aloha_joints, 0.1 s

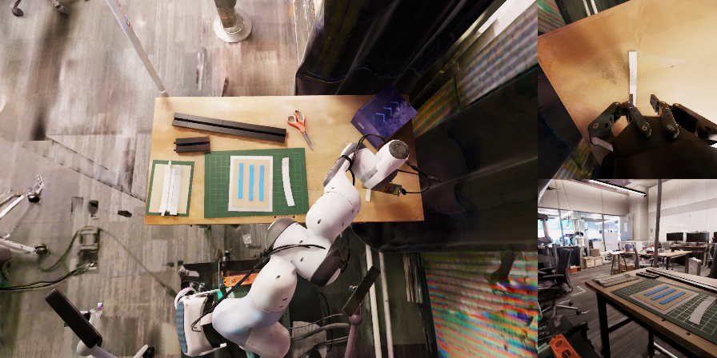R joints -28 43 -19 -83 13 126 -33, 534 -498 48, 0 -2 -100, 28 96 -2, 37. Camera 225 -60 1308, 24 -1 -97, -3 -100 0
[-0.481, 0.746, -0.338, -1.448, 0.225, 2.197, -0.572, 0.42]

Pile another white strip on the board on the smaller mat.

[-0.509, 0.798, -0.330, -1.366, 0.236, 2.147, -0.585, 0.42]
